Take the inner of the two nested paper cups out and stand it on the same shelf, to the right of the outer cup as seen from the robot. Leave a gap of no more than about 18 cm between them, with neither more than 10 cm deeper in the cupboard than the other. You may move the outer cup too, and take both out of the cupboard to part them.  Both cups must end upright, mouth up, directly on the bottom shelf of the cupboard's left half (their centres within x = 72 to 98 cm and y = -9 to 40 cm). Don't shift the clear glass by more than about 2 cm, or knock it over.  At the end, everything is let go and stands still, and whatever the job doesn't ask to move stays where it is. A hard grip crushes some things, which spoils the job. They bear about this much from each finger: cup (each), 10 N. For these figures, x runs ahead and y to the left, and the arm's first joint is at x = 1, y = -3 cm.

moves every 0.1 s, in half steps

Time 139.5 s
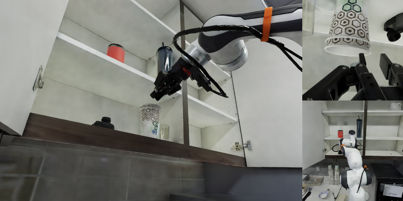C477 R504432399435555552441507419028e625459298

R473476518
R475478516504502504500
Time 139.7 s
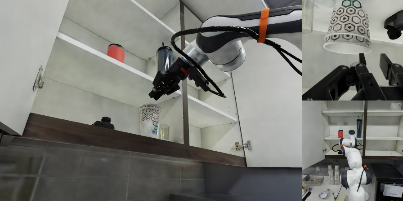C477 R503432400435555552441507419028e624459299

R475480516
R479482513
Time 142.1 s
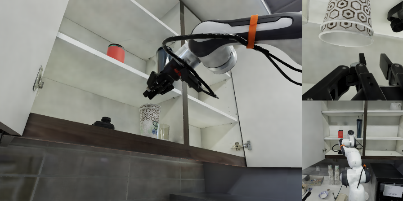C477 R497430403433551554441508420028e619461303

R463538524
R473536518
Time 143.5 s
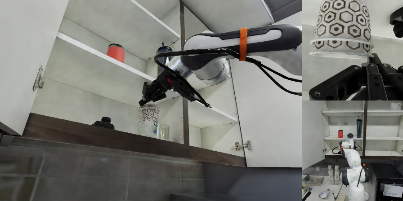C477 R492437406433549555441508420002e618461305

R506506498
R504506500
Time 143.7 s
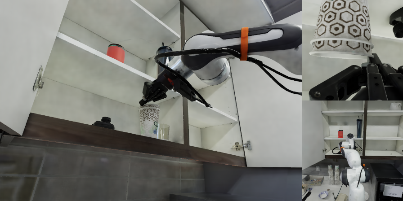C477 R492437406433549555441508420002e618461304

R504506502
R502504502
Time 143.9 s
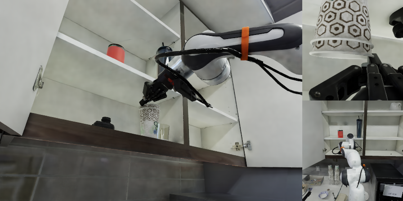C477 R492437406433549555441508420002e619461304

R502504502
R500496504
R500488504
R500472504
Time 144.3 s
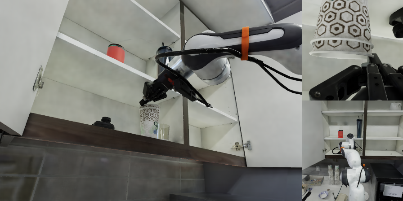C477 R492437406433550555441508420002e619461304

R500456504
R498448504
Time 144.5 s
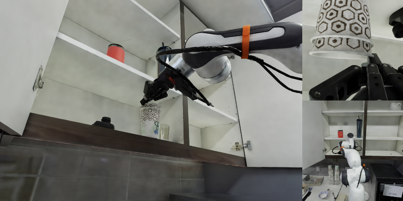C477 R493436405433551555441508420002e619461304

R494444506
R491454511
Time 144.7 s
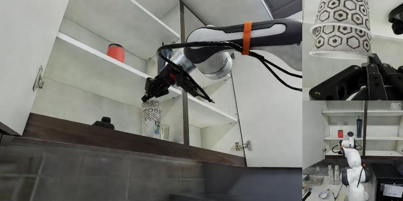C477 R494433405433551555441508420002e618461304

R487468513
R485476513
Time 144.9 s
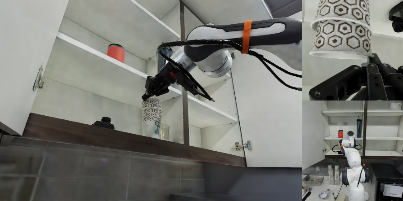C477 R494432405433551555441508420002e618461305

R485480513
R487480511
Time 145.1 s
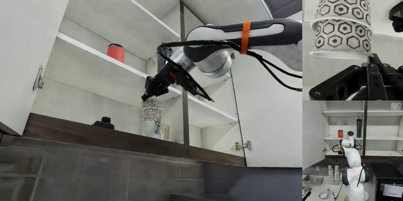C477 R494432405433551554441508420002e617462305

R487480509
R488476507
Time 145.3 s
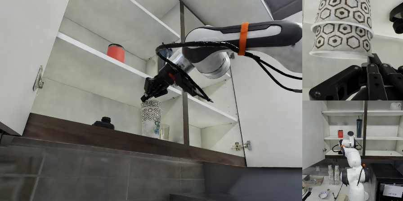C477 R493433406434552554441507420002e616462306

R492472504
R496470498
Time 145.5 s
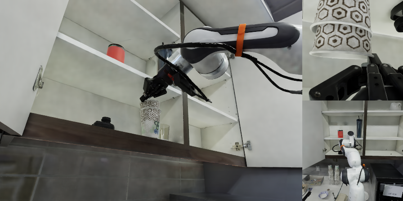C477 R492432407433551554441507420002e615463307

R500476496
R502484494
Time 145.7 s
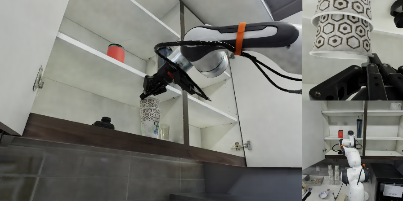C477 R492429407433550554441507420002e614463308

R502494496
hold
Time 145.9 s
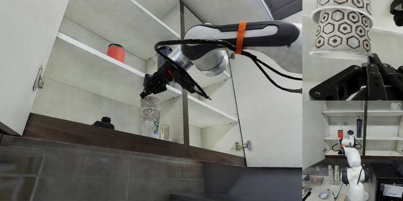C477 R492429406433550555441508420002e614463308

R502506500
R502506500
R502504500
R502504500
R502504500
R502504500
R502504500
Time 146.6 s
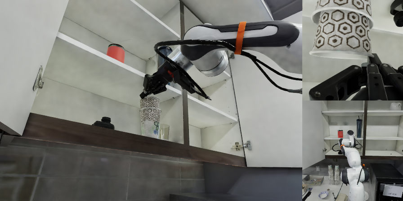C477 R492429406433550555441508420002e614463308

hold
hold
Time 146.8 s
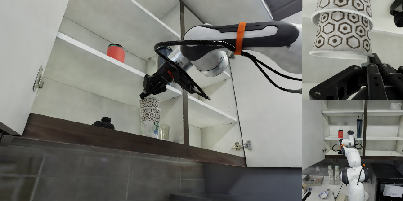C477 R492429406433550554441508420002e614463308

hold
hold
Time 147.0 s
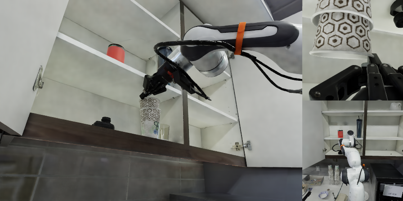C477 R492429406433550554441508420002e614463308

R504498498
R504498498
R508488498500502504498
R512478499498504506498
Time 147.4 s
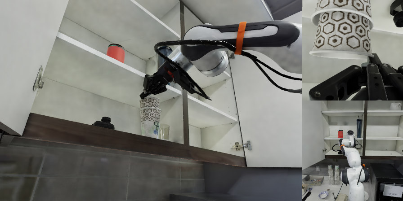C477 R492429406433550555440507420002e615463308

R516462495503504510498
R518448493509502511498
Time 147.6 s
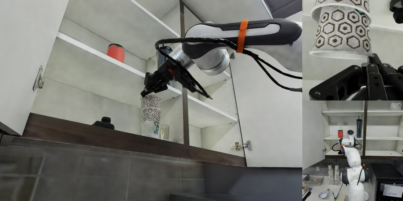C477 R493426405432548555440506421002e615462307

R521446489517500517498
R523452485521498521498
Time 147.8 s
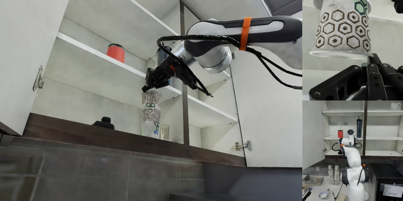C477 R494421405430542558439506421002e617462305

R527470480525498520498
R531484476525498520498
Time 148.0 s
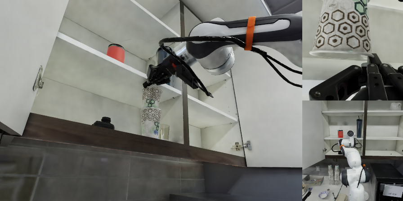C477 R495417403427533560439507421002e620461303

R533500476527498518498
R535512476527498518498
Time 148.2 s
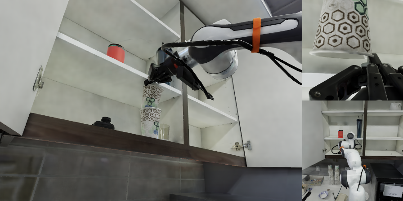C477 R496416401425524562438509422002e623460299

R535520478527498516498
R535524480525498516498
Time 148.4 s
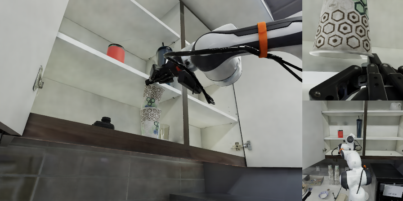C477 R497416400424516563438511422002e626459296

R535524482525498516498
R533522482525498518498
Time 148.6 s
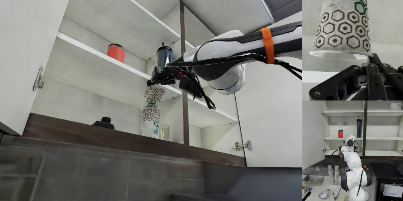C477 R499418399423507563438513423002e629459294

R529520482525498520498
R527520482527500520498
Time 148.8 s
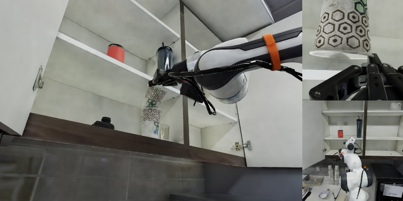C477 R500419397422498563437514423002e630458293

R525520484527500520498
R523520489527502520498
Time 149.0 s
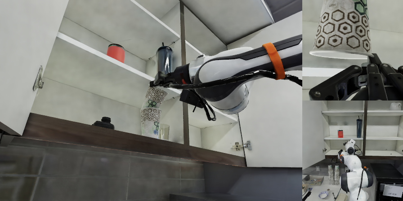C477 R502420395423489562437516424002e631458293

R525510486523502517498
R525500486521502515498
